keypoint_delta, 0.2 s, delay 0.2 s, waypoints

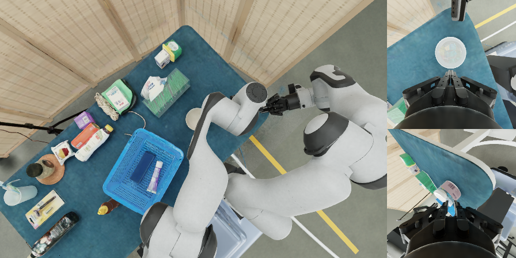R 353 938 198, -89 42 -17, 44 68 -59, 18. L 189 894 175, -2 100 1, 26 2 -97, 1. Camera 1016, 0 99 10, 100 0 0

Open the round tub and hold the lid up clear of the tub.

R515509521494464486483474514 L506499504504499500507500492
